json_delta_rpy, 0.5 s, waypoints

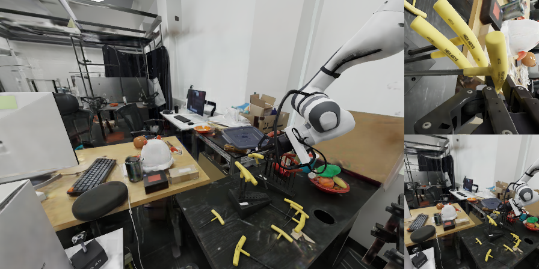R 617 -26 252, 70 47 -54, 61 -1 79, 17. Camera 329 530 569, 71 -61 -36, -65 -76 1

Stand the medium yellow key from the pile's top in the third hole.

{"arm": {"position": {"x": 10.0, "y": -20.9, "z": -50.7}, "rotation": {"roll": 9.8, "pitch": -12.1, "yaw": -11.6}, "grip": 0.00}}
